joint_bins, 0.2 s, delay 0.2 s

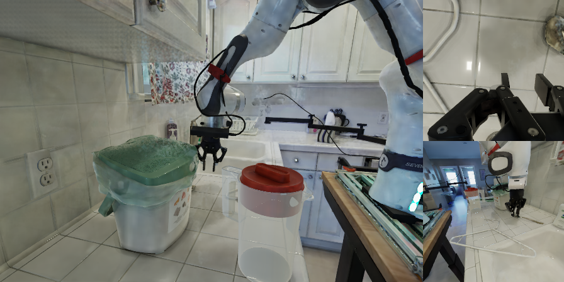R joints 6 36 -21 -115 31 149 49, 580 -152 75, 4 5 -100, 100 7 4, 37. Camera 390 622 370, 22 -95 -22, -97 -23 1

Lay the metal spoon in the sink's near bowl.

128 131 128 135 125 127 121 107
